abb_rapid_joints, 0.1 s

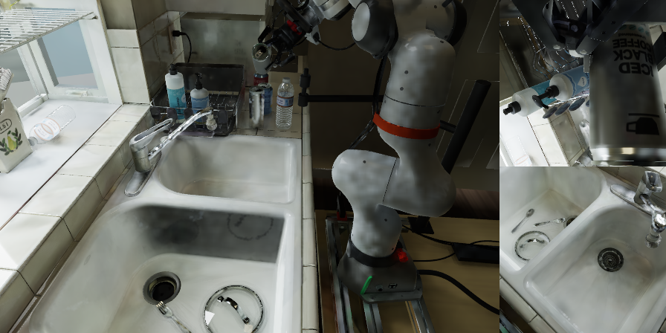R joints 66 -8 -140 -98 46 91 26, 330 -483 280, 70 36 -62, -71 42 -56, 57. Camera 247 604 657, 9 -80 -60, -99 -11 0
MoveAbsJ [66.4,-7.8,-140.5,-98.0,46.0,90.8,25.6], vmax, fine, tool0;
g_MoveTo 56.7;

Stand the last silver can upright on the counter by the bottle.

MoveAbsJ [65.0,-12.8,-142.1,-95.0,49.5,91.7,30.7], vmax, fine, tool0;
g_MoveTo 55.7;
